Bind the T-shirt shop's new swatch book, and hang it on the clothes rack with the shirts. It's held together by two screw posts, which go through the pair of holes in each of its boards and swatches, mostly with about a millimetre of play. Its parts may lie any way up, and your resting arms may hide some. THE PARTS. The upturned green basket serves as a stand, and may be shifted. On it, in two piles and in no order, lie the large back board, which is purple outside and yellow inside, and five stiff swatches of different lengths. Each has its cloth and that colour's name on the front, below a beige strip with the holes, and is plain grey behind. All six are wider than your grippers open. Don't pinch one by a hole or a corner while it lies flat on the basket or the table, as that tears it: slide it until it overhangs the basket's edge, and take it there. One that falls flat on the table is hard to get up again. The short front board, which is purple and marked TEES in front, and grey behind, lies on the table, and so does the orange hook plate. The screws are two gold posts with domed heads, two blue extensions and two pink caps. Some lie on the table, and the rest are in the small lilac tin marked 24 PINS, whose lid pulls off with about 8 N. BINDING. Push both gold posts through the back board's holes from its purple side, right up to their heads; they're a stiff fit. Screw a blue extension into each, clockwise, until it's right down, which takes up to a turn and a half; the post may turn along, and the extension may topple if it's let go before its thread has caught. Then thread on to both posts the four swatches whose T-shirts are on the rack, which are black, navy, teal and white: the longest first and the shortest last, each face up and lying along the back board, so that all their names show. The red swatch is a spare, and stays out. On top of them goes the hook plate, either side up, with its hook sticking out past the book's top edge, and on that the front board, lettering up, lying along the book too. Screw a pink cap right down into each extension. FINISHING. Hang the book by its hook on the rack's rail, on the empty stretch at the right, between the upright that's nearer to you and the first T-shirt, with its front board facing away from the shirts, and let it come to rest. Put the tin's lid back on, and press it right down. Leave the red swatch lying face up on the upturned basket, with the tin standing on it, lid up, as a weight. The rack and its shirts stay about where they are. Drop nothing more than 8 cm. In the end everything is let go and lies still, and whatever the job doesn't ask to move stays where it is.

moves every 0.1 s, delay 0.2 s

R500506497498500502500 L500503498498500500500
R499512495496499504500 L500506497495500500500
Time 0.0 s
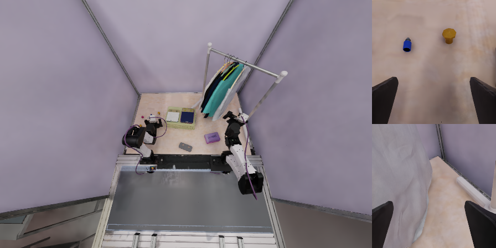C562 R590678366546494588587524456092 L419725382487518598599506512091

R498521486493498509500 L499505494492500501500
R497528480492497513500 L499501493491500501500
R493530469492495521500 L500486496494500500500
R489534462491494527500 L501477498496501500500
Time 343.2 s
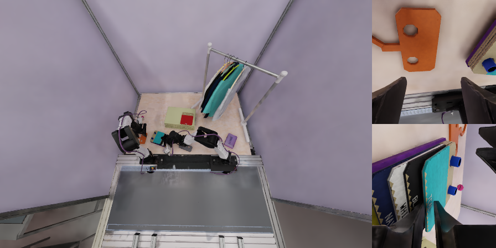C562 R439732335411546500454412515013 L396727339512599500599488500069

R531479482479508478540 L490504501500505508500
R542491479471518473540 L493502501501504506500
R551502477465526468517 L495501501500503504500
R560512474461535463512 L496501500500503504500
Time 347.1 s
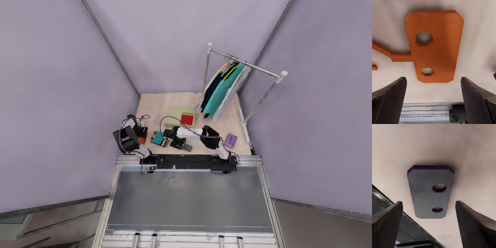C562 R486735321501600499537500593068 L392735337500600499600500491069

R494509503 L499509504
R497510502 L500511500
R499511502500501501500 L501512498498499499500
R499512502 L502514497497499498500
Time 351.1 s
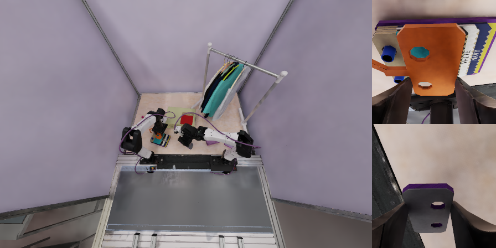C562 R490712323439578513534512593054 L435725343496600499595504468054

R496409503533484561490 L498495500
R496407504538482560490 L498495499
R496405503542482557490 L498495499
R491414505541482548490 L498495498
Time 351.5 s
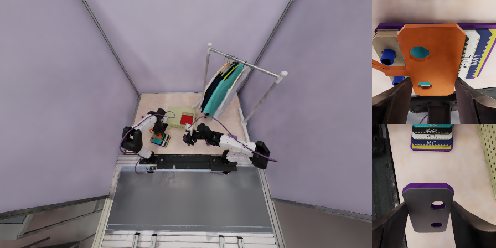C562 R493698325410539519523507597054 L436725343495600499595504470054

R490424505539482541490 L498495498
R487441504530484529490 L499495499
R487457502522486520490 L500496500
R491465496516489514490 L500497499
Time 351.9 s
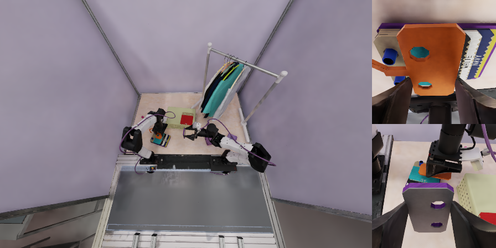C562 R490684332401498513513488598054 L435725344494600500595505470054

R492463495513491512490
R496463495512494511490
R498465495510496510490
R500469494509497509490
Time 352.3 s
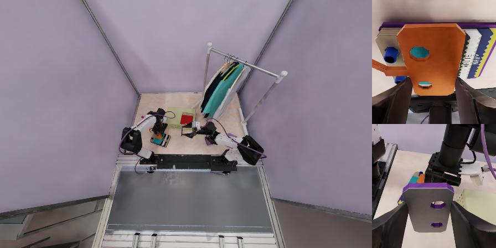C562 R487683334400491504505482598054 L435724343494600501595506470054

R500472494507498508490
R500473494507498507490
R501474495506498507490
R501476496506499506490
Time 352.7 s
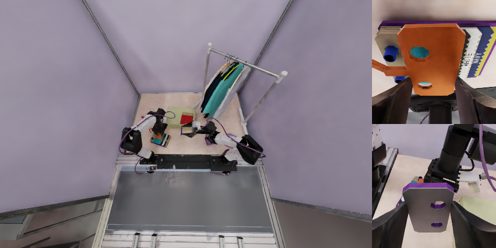C562 R487681334401488502504479598054 L435724343494600501595506470054

R502481496505499505490
R501487496503500503490
R501494499
hold
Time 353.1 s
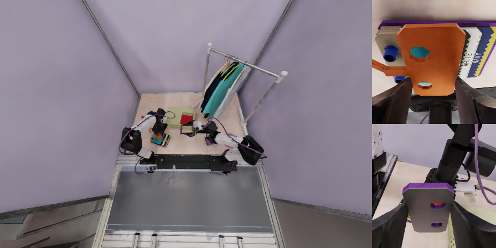C562 R487676333401483499504474597054 L435724343494600501595506470054

R499504500
R499504500
R499504500
R499504501
R499504500
R499504500
R499504501
R500503501
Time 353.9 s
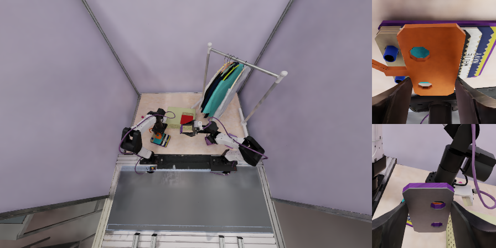C562 R487674333402482499504473596054 L435724343494600501595506470054

R500502501
hold
hold
hold
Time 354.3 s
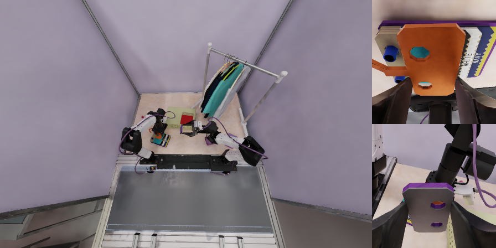C562 R487675333402483499504474596054 L435724343494600501595506470054

hold
L499500500499501499490
L497500499499502497490
L491501497498503493490
L487501495497504489490
L479503490495503486490
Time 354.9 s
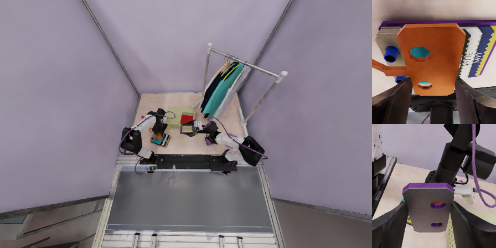C562 R487675333401483500504474596054 L435724343495600501595505468054

L477505484493504484490
L476508481492503483490
L477509483492503483490
L487508486494503486490
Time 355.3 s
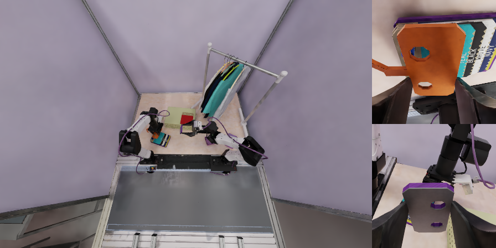C562 R487675333401483500504474596054 L427723343506600500595494469054

L494509487495504489490
L499511487494504491490
L501514489494502493490
L501516490495501494490
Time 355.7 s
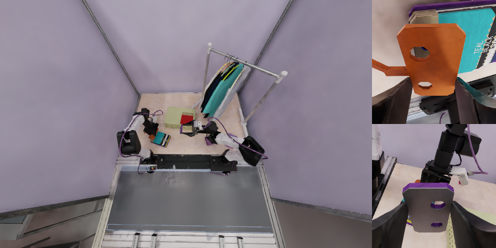C562 R487675333401483500504474596054 L421723342516599499594485468054

L503517489494500495490
L504517490494500495490
L504515492495499496490
L504513493495499496490
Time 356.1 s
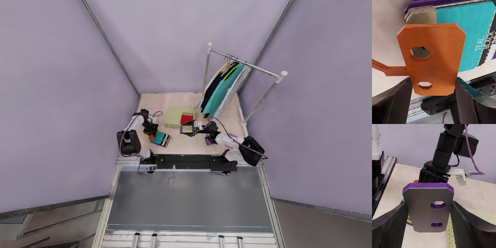C562 R487675333401483500504474596054 L420725341518598497593482467054

L503512493496499496490
L503511493496499496490
L505512493496499496490
L506512493496498496490
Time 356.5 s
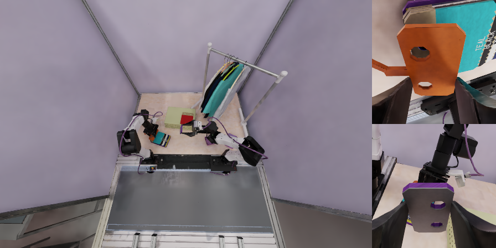C562 R487675333401483500504474596054 L420725340518598496592481466054

L506510495497498497490
L507508497498498498490
L504509498500498503490
L502509499502497509490
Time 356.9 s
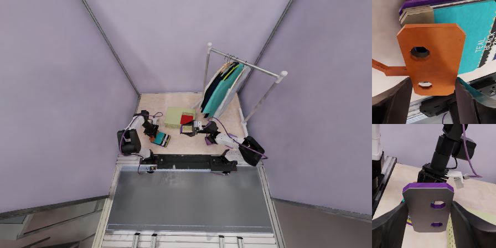C562 R487675333401483500504474596054 L421727340519598495592480467054

L501509499503497513490
L499507500505497516490
L498506501506497516490
L498507501505497515490
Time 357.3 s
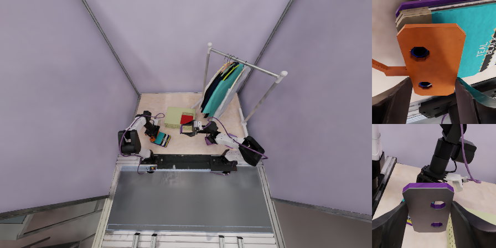C562 R487675333401483500504474596054 L422729339513599496593487466054

L498508499504497512490
L497509498503496510490
L497507498502496507490
L497504498502497505490
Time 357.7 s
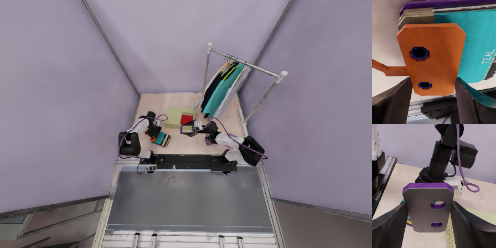C562 R487675333401483500504474596054 L422730339501600500594499465054

L497502499501497503490
L498502498501498503490
L498502498501498503490
L498502498501498503490
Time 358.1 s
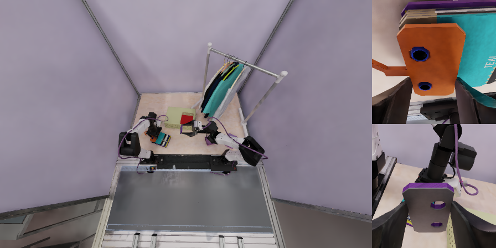C562 R487675333401483500504474596054 L422731339498600501594503466054

L498502498
L498501499
hold
hold
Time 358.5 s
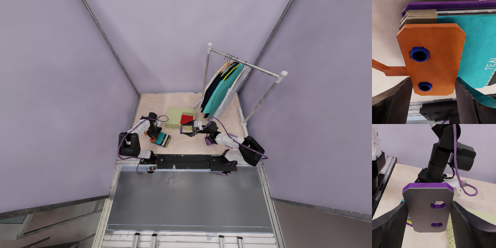C562 R487675333401483500504474596054 L422731338496600502594505467054

hold
hold
hold
L500503499499500499490
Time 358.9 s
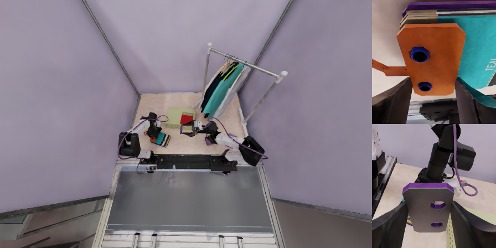C562 R487675333401483500504474596054 L421731338495600502594505468054

L499506499
L499505499499500499519
L500504499499500499519
L500503500499500499517
L500503500
L500502500
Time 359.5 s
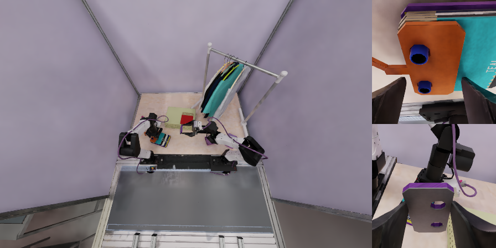C562 R487675333401483500504474596054 L421732338495600502594505468071

L500502500
L500502500
L500496494496501499500
L500490487493500500500
L501476491495501499500
L503462497498501498500
L524446506509509484500
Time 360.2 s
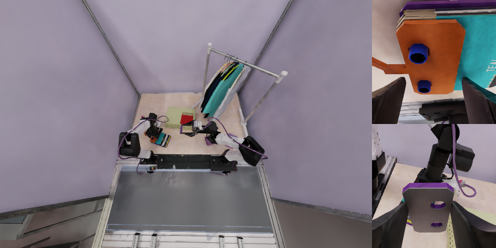C562 R487675333401483500504474596054 L421732337495600500594505468072

L544436509519518471500
L561430504528528460500
L572428502533535454500
L577430503537542454500
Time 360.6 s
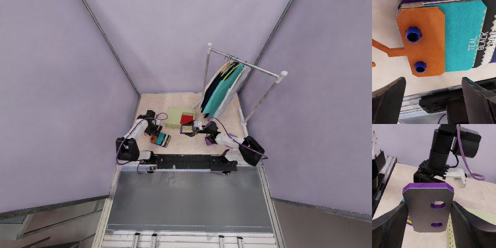C562 R487675333401483500504474596054 L426719339507599510592497461072

L579429508542546455500
L579430509546549457500
L578430507549550459500
L575438499547551462500
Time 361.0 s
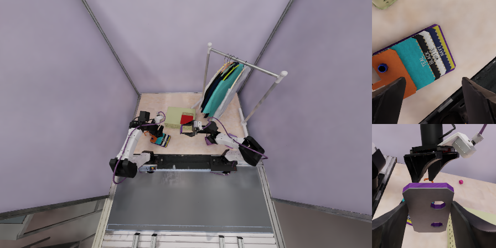C562 R487675333401483500504474596054 L445701339552580531569483430072

L571443493545551464500
L562453490540546468500
L555460487536542471500
L541471486527534477500
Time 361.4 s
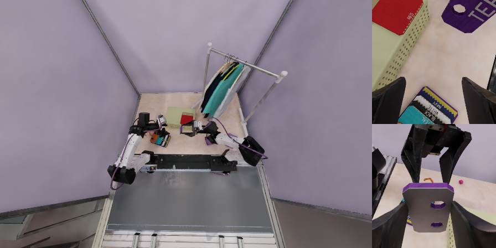C562 R487675333401483500504474596054 L464688340586544525529499404072

L531480486520527483500
L519485490513518488500
L512489491509512492500
L507489493506508494500
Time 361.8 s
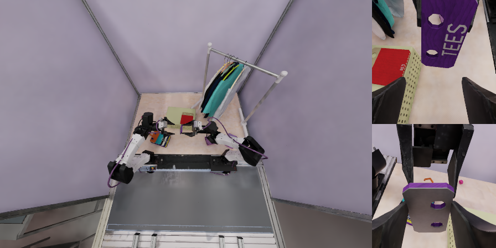C562 R487675333401483500504474596054 L475684337597523506502517402072

L505489494505507495500
L505491493503506496500
L504492493503506497500
L504494494502505497500
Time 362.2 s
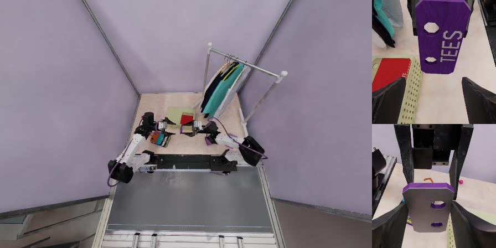C562 R487675333401483500504474596054 L477683337598520503499521402072

L502496496501503498500
L501497498
hold
hold
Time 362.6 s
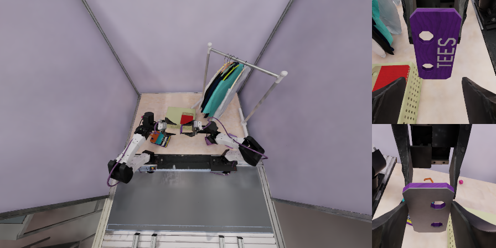C562 R487675333401483500504474596054 L478681335599517499495524403072

hold
hold
L503498502502498501500
L507497504503497502500
L512496504504496502500
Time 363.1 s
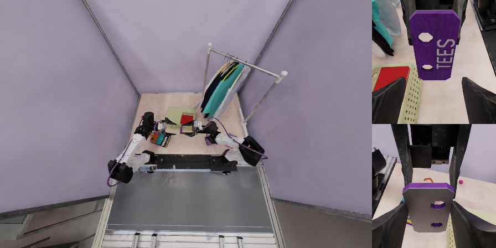C562 R487675333401483500504474596054 L478681335599516498494524403072

L514497506504495502500
L514499508503494501500
L513501510501493501500
L510503511500493501500
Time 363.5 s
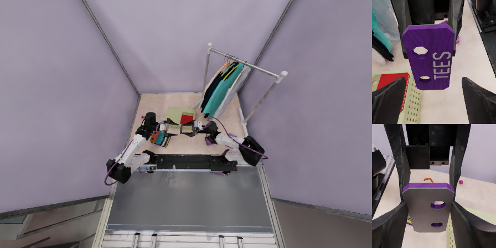C562 R487675333401483500504474596054 L482680333598517496492527404072

L508503510499494501500
L507506510498494501500
L507509508497495502500
L507509507497495502500
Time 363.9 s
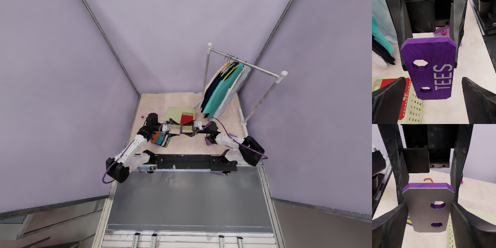C562 R487675333401483500504474596054 L486680333599517497493529404072

L506508507498496502500
L503506507498495502500
L501505508499495502500
L500504508499495501500
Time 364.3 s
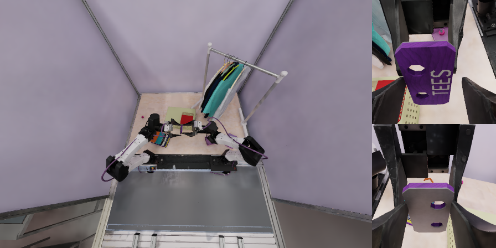C562 R487675333401483500504474596054 L488681333598518497492527404072

L500504508499496501500
L500504507499496501500
L500504507499496501500
L500503506499496501468
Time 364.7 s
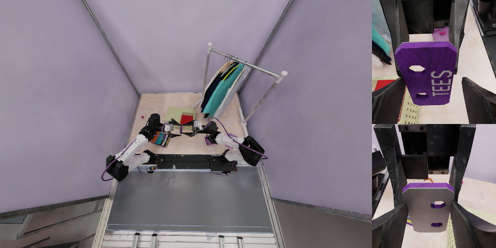C562 R487675333401483500504474596054 L488681333598518498493526404072

L500503505500497501468
L500501503500499501477
L500501501500500500487
L500501501500500500487
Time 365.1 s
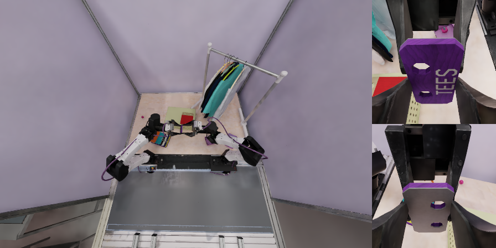C562 R487675333401483500504474597054 L488682334598519500495526403054

L500500501500500500487
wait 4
R500499500500500500522
R500499500500500500522
R500499500500500500519
L500497498
